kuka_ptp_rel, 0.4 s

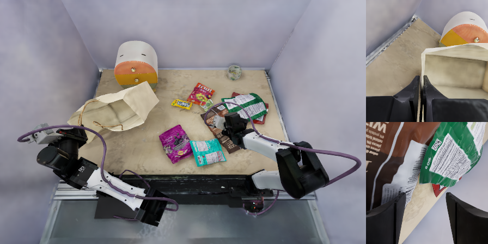R joints 22 78 29 -2 28 -58, 307 -298 56, 67 -25 -70, 65 -24 72, 60. L joints 67 23 26 -9 48 -26, 203 428 245, 94 32 -9, 32 -80 50, 4. Camera -108 12 857, 48 0 -88, 0 -100 0

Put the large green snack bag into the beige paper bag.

R: PTP_REL {A1 -1.05, A2 0.24, A3 -1.74, A4 2.02, A5 0.59, A6 -1.46}
L: PTP_REL {A1 0.10, A2 -1.15, A3 -0.93, A4 -0.08, A5 -0.62, A6 -0.57}
L: GRIP(0.0)
